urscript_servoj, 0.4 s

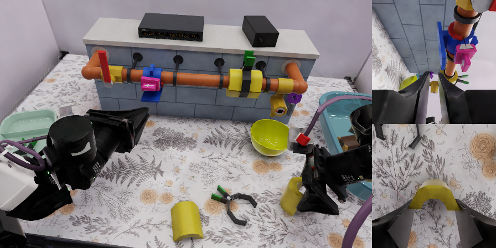R joints -1 73 35 -44 -39 -74, 199 -228 50, 12 62 -78, 97 -22 -2, 61. L joints -43 74 5 64 -34 -93, 284 131 154, 99 -15 -7, 7 0 100, 15. Camera -113 2 519, 72 5 -69, 11 -99 4
servoj([-0.0157, 1.2757, 0.6184, -0.7651, -0.6761, -1.2996]) # right
rq_move(88) # right
servoj([-0.7534, 1.2951, 0.0930, 1.1241, -0.5987, -1.6232]) # left
rq_move(213) # left

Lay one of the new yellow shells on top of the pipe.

servoj([-0.0190, 1.2019, 0.8133, -1.0148, -0.6794, -1.3029]) # right
rq_move(198) # right
servoj([-0.9469, 1.3428, 0.1581, 1.0871, -0.7370, -1.5526]) # left
rq_move(215) # left
